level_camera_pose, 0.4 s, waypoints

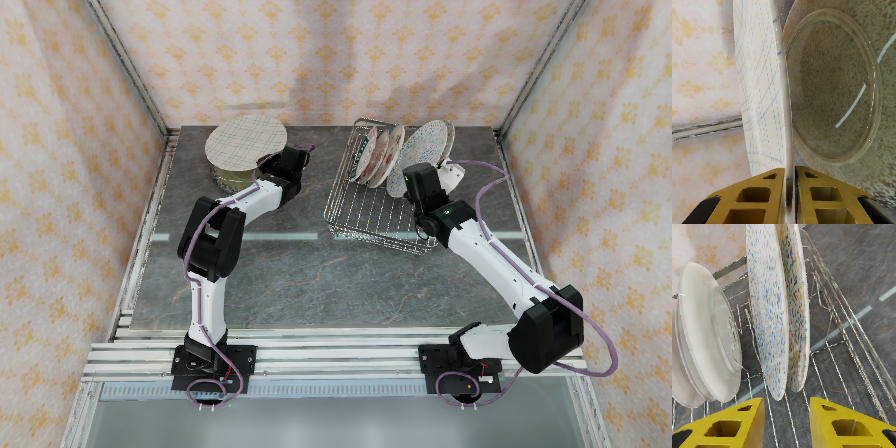R 233 749 524, 20 58 79, 81 35 -47, 21. L -192 851 672, -48 46 75, 28 89 -36, 3. Camera 971, 1 87 49, 100 -2 0
R558687381520558579581535453021 L452713418452546575528589464003

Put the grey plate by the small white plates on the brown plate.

R560693390521558579581535453020 L453722418453546575529589464000
